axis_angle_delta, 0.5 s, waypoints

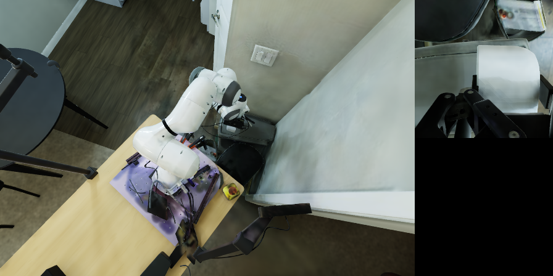R 482 -28 -318, -13 -6 -99, -38 93 -1, 66. Camera -20 -206 1028, 22 18 -96, 64 -77 0

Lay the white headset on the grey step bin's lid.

position: 0.6 0.2 -4.9; rotation: 0.89 -0.27 -0.37 0.7; gripper: 2.6
